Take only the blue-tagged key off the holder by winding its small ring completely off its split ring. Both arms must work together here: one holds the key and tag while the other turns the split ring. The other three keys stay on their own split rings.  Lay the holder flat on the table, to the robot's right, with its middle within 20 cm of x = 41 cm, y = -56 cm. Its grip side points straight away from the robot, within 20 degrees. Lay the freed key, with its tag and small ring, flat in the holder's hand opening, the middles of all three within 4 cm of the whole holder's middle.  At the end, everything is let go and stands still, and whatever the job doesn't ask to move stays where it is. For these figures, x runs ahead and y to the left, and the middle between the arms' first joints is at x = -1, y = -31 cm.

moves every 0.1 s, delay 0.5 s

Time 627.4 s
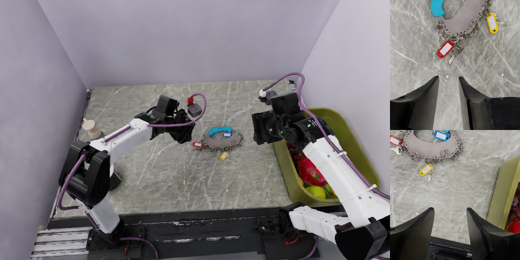C556 R555663358483576562596500527045 L488687373561569539559493420030

L502466525516496492500
L504468525515497492500
L507468527515498493500
L507469527515498493500
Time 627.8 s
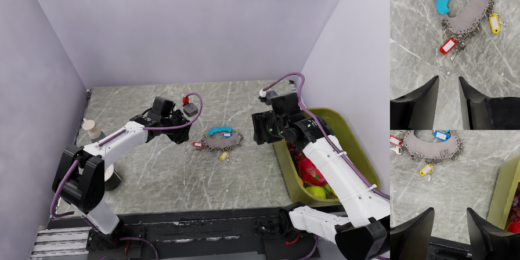C556 R555663358483576562596500527045 L485686373560568542562493422030

L507469527515499493500
L507469526515499493500
L507470525514499493500
L508472522513500494500
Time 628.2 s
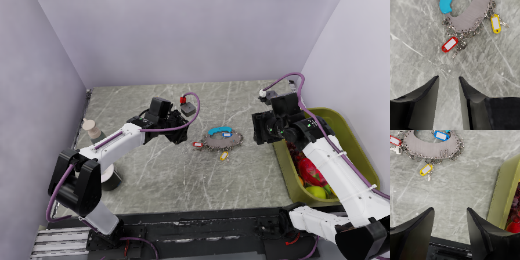C556 R555663358483576562596500527045 L484685372559568544564494423030

L508476518511500495500
L507481514509500496500
L505488509506500497500
L502495504503500499500
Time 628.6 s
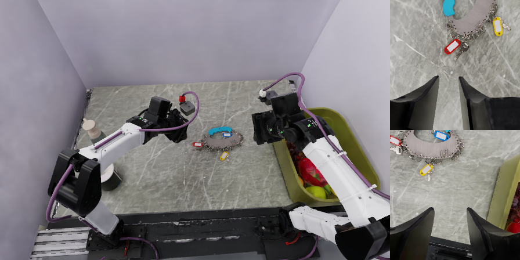C556 R555663358483576562596500527045 L484684374559565547565495424030

hold
hold
L500502499
L500502499
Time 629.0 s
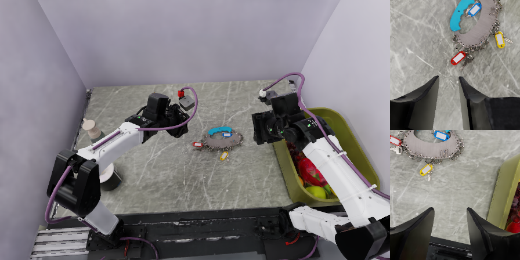C556 R555663358483576562596500527045 L485678379562558553565500424030

L500502499
L500502499
L500502498
L500502498
L500502498
L500502498
L500502498
L500503498
L500503498
L503504500499502501500
L506506501499504501500
L516512506498509503500
L526520509496513505500
L535531510494518507500
L540537506493521508500
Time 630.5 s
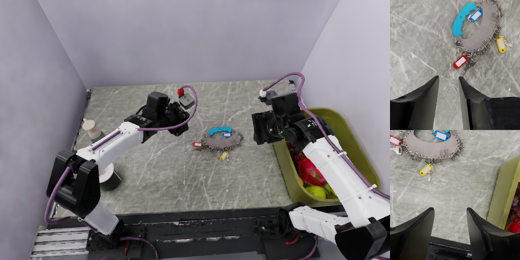C556 R555663358483576562596500527045 L485678379562557554565500424030

L529531499494517506500
L529529499494518506495
L530528500494519506495
L527522501494516504500
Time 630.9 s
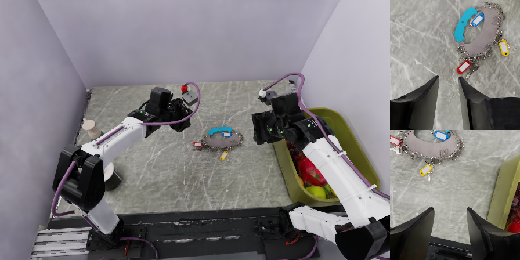C556 R555663358483576562596500527045 L490678385563559550560504420030

L528530500493518506500
L529535495491520507500
L525528496492517506500
L527533495492517506494
